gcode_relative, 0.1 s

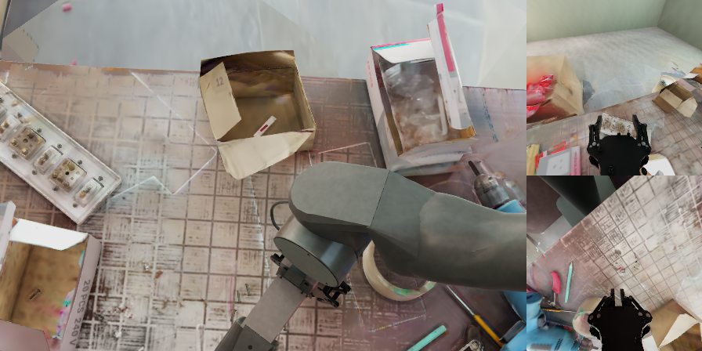R 313 -58 57, -2 2 -100, 56 83 0, 12. L 471 333 212, 80 -23 -56, -26 -96 2, 70. Camera 149 -22 949, 31 3 -95, 9 -100 0

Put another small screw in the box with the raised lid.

T1 G91 G1 X-3.3 Y9.8 Z-3.6 A0.1 B-0.4 C1.5 S10.6
